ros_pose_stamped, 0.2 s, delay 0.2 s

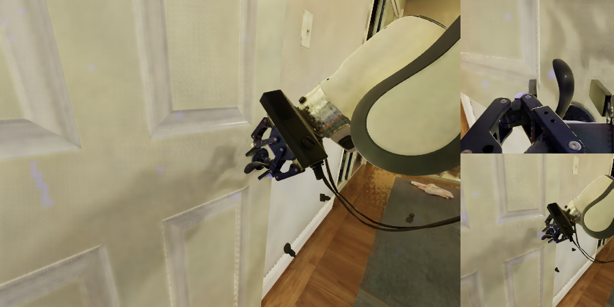R 713 86 144, 70 4 -71, 71 -14 69, 60. Camera 470 448 314, 64 -70 -31, -74 -67 0
pose: {position: {x: 0.7131, y: 0.0865, z: 0.1445}, orientation: {x: 0.693, y: 0.613, z: 0.297, w: 0.237}}
gripper: {position: 0.0596}

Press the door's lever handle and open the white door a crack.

pose: {position: {x: 0.6572, y: 0.0838, z: 0.1950}, orientation: {x: 0.693, y: 0.610, z: 0.300, w: 0.240}}
gripper: {position: 0.0597}
